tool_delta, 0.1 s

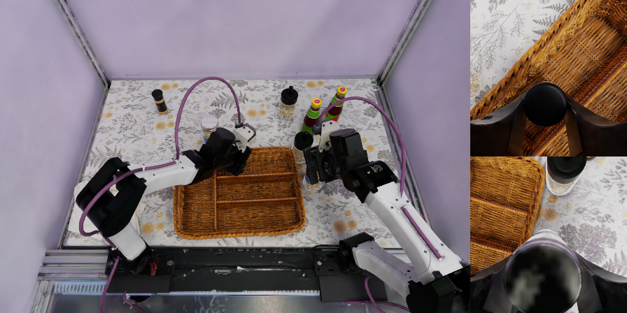R 223 783 419, -22 73 64, 94 0 33, 58. L -5 865 497, 54 63 56, 72 0 -69, 40. Camera 953, -2 86 51, 100 2 0

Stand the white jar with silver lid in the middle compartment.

R514500480500500500459 L490504502500500500460
